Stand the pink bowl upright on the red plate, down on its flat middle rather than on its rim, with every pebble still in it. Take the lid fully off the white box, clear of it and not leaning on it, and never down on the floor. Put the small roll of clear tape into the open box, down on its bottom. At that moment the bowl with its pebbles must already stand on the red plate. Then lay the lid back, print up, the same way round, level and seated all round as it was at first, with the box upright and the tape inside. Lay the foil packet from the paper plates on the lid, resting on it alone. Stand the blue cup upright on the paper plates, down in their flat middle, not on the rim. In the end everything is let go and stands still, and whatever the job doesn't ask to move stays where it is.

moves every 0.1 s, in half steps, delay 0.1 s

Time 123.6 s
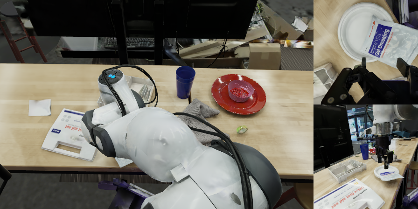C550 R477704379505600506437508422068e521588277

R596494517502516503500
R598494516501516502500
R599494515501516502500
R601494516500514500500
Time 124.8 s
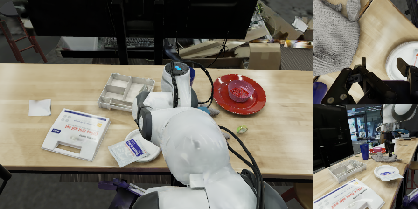C550 R520703385502600505419504441068e520590272

R607498521496516498500
R608498526496514498500
R608498528496514498500
R608500533494514499500
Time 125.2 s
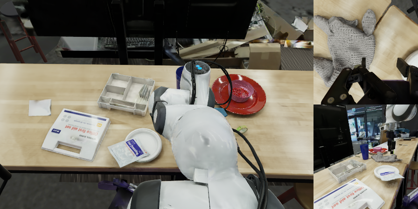C550 R535702385501600505414504449068e519589274

R608502533493514498500
R611502533493514498500
R614504534493516498500
R614504534493516498500
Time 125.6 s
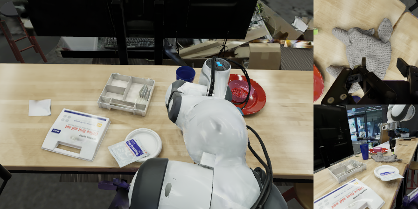C550 R549701388500600504410502456068e520588279

R616506532493516498500
R617506534493514498500
R618508533493514498500
R618508533493514498500
